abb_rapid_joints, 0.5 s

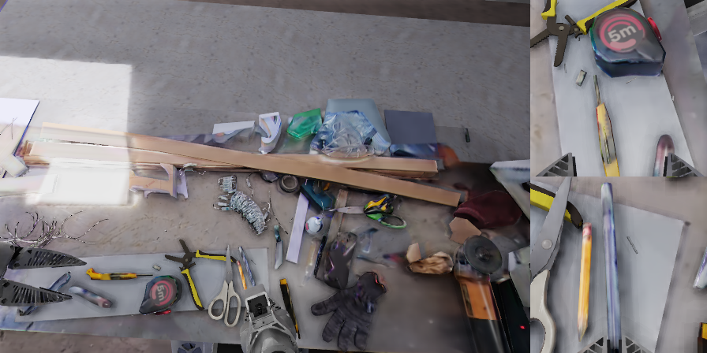R joints 36 -25 -149 -139 150 14 -42, 390 -61 32, 33 10 -94, 32 -95 1, 6. L joints -40 68 154 -78 -44 -23 -71, 439 337 122, -9 -49 -87, -99 17 1, 58. Camera 436 -53 706, 38 -4 -92, -1 -100 4
T_ROB_R: MoveAbsJ [36.4,-25.0,-149.0,-138.9,149.6,13.6,-42.1], vmax, fine, tool0;
T_ROB_R: g_MoveTo 5.5;
T_ROB_L: MoveAbsJ [-39.9,67.6,154.3,-77.8,-43.9,-23.1,-70.6], vmax, fine, tool0;
T_ROB_L: g_MoveTo 58.1;

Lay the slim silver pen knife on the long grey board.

T_ROB_R: MoveAbsJ [35.7,-24.6,-149.0,-138.5,149.6,13.9,-42.0], vmax, fine, tool0;
T_ROB_R: g_MoveTo 16.6;
T_ROB_L: g_MoveTo 60.5;
